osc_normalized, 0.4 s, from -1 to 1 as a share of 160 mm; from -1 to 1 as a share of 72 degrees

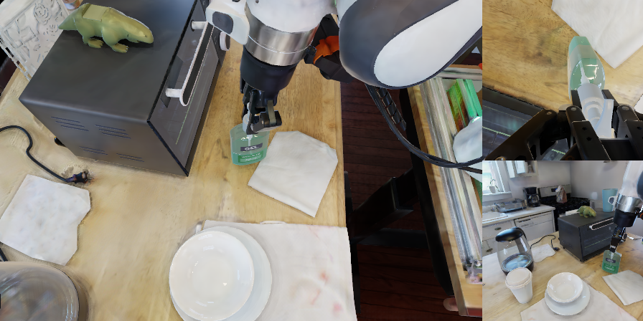R 509 41 130, 14 5 -99, -30 95 0, 28. Camera 509 346 574, 2 -46 -89, -100 -7 1

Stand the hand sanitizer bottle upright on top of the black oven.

[-0.003, 0.001, 0.299, 0.000, 0.000, 0.000, 0.99]
